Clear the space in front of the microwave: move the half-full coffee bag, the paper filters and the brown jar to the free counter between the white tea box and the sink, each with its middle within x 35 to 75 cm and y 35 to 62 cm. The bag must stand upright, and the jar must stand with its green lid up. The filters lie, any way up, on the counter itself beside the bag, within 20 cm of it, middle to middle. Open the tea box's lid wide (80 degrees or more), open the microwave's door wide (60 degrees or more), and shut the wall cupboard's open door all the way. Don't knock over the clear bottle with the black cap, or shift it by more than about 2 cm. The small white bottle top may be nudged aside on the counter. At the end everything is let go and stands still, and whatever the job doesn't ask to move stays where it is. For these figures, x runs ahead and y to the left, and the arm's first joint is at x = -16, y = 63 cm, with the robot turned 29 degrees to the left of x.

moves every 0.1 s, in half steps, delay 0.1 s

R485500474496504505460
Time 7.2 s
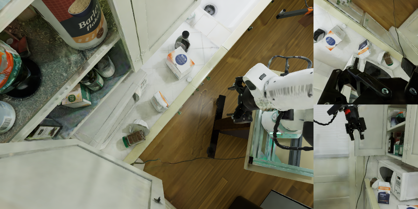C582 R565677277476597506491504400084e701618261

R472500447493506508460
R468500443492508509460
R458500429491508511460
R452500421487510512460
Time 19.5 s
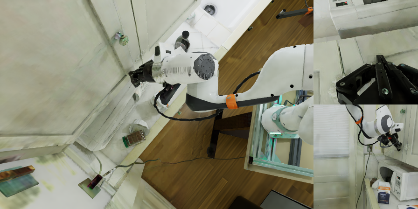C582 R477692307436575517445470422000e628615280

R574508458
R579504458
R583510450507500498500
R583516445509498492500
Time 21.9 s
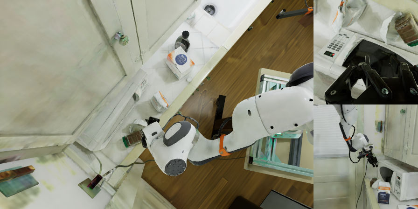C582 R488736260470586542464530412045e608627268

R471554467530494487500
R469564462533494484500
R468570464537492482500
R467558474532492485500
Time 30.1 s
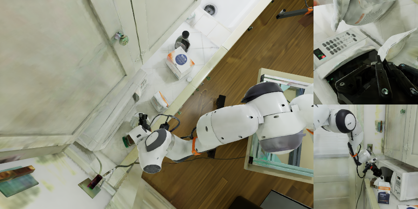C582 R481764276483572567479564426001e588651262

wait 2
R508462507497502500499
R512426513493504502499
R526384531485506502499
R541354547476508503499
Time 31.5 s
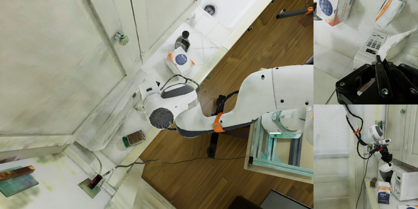C582 R495722300487590541458532415001e615622275

R596452557485502508499
R576470537489498506499
R575474542492498506499
R576476550493498508499
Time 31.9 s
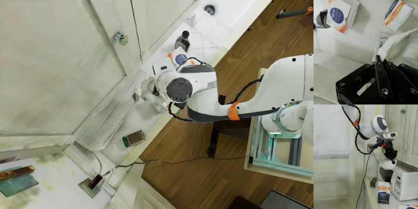C582 R504715309486593534454524415001e626615276

R581476560495500509499
R572480552496498507499
R575482554499498507499
R577484554499498507499
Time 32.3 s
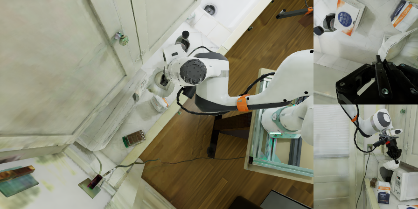C582 R513711319484594530451519415001e634612276

R582486561499498507499
R573490550502498507499
R573492553502496507499
R575496554503496505499
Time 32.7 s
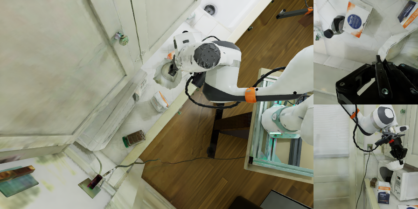C582 R521709328483594530449517416001e640610275

R579498561505496507499
R570498551505496507499
R572502552505498507499
R573504553505498507499
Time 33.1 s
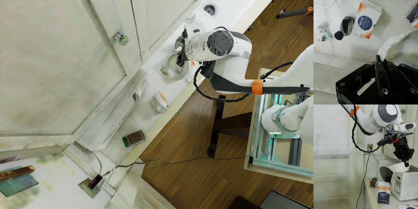C582 R528709336481593530448517416001e644609275

R578506560506496505499
R569506549506496505499
R570508551506496505499
R569510552506496505499
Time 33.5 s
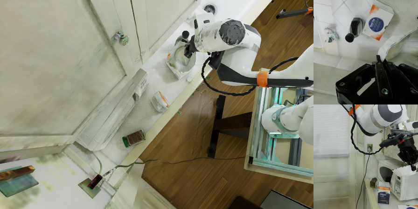C582 R537710347480593532446517418001e647609275

R573512559506496505499
R564510548506496505499
R564514548506498505499
R564516551506498505499
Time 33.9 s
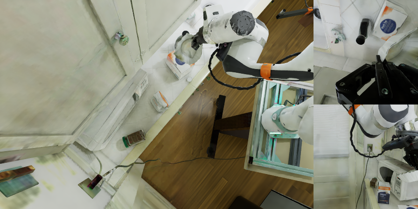C582 R545712357479592533445517418001e649608276

R569518558506498505499
R560516547505496504499
R557520550505498504499
R555524553505498504499
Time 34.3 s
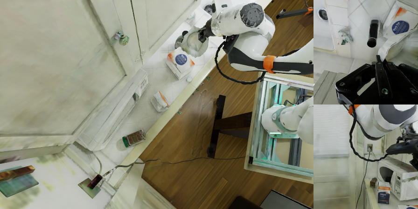C582 R553714366479591535443518420001e650608277

R558530561505498504499
R547528552505498504499
R546534556
R545536558503498503499
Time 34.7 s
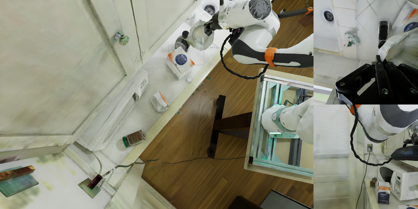C582 R560717375478591536441517421001e650609279

R548542566503500503499
R541534557
R537538561503500503499
R533540566502500504499
